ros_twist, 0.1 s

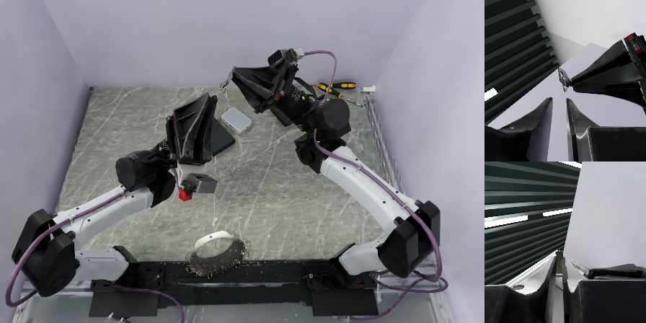R 246 -3 558, 29 76 59, 17 56 -81, 7. L 202 50 526, -1 -66 75, 27 -73 -63, 15. Camera -175 7 957, 51 -3 -86, -1 -100 3

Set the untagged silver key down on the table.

right_twist: {linear: {x: -0.008, y: -0.001, z: 0.048}, angular: {x: -0.05, y: 0.02, z: -0.01}}
right_gripper: {position: 0.000}
left_twist: {linear: {x: -0.012, y: -0.018, z: 0.047}, angular: {x: -0.15, y: -0.07, z: -0.02}}
left_gripper: {position: 0.014}
